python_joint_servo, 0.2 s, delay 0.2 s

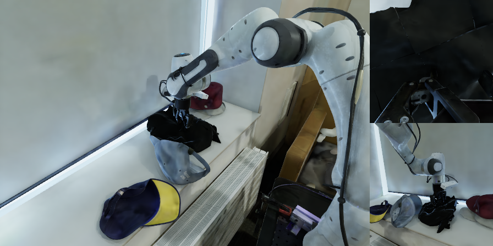R joints -35 45 11 -88 -9 132 -84, 630 -306 52, -1 0 -100, -88 47 1, 60. Camera 202 462 661, 40 -73 -55, -88 -48 0
arm.servo_j([-0.608, 0.780, 0.188, -1.544, -0.158, 2.298, -1.462])
arm.gripper.move(0.060)

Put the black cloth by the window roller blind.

arm.servo_j([-0.609, 0.813, 0.192, -1.511, -0.157, 2.303, -1.484])
arm.gripper.move(0.008)
